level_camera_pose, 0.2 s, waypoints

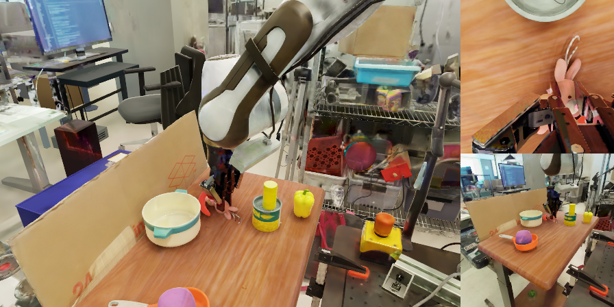R -15 463 636, 0 100 0, -62 0 -79, 22. Camera 486, 0 46 89, 100 0 0
R496616409500600500438500421022

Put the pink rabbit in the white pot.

R498607407500600500438500422000
